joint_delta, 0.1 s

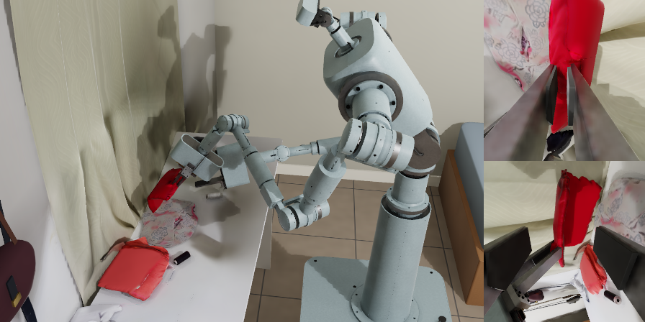R joints 127 -108 -102 -82 17 5 59, 673 -12 159, 94 28 -20, -21 3 -98, 70. L joints -146 -110 139 -92 23 91 -130, 723 48 167, 55 -8 -83, 83 -9 55, 9. Base. Head 0 66. Camera 291 1530 1298, 12 -82 -56, -99 -14 0

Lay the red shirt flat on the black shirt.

R500500500500500500500499 L491495502514494509495491 B500500500
